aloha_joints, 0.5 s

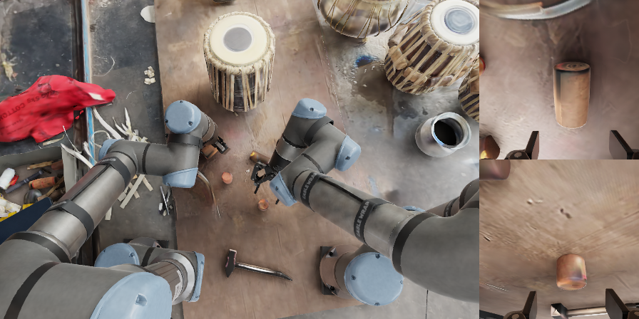R joints -47 -97 -136 -55 128 61, 210 -66 58, -60 29 -75, -42 -91 -1, 67. L joints -95 -89 -138 -33 81 -142, 386 96 59, 17 -16 -97, 70 71 0, 69. Camera 74 0 989, 26 2 -97, 3 -100 -1
[-1.657, -1.546, -2.413, -0.573, 1.420, -2.473, 0.79, -0.825, -1.701, -2.381, -0.951, 2.241, 1.063, 0.77]

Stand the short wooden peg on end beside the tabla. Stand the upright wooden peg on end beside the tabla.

[-1.489, -1.579, -2.663, -0.185, 1.255, -2.337, 0.79, -0.778, -1.787, -2.446, -0.776, 2.255, 1.121, 0.70]
